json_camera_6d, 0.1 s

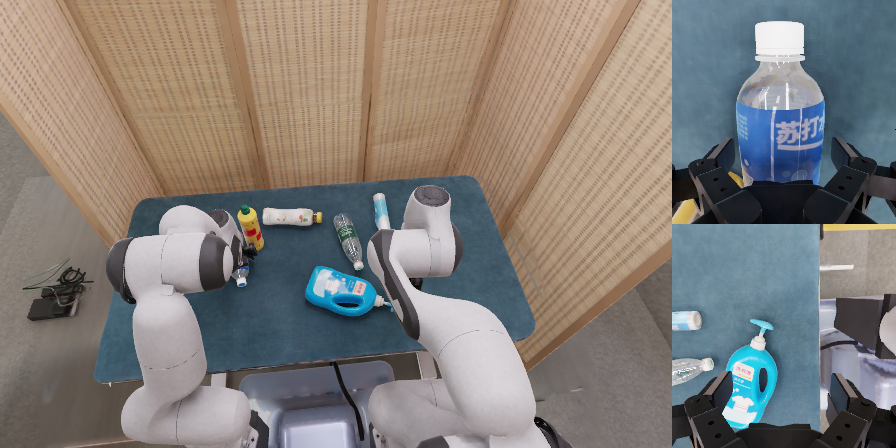R 190 138 1051, 0 59 80, 3 80 -59, 85. L -344 133 1399, -4 45 89, -96 24 -16, 85. Camera 1252, 1 -57 -82
{"right": {"position": [0.190, 0.138, 1.051], "rotation": [1.000, -0.023, 0.013, 0.026, 0.804, -0.594], "gripper": 0.085}, "left": {"position": [-0.344, 0.133, 1.399], "rotation": [0.281, 0.862, -0.422, -0.959, 0.236, -0.157], "gripper": 0.085}}

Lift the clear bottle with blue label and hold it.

{"right": {"position": [0.190, 0.138, 1.051], "rotation": [1.000, -0.023, 0.013, 0.026, 0.804, -0.594], "gripper": 0.085}, "left": {"position": [-0.344, 0.133, 1.409], "rotation": [0.280, 0.864, -0.419, -0.959, 0.236, -0.154], "gripper": 0.085}}
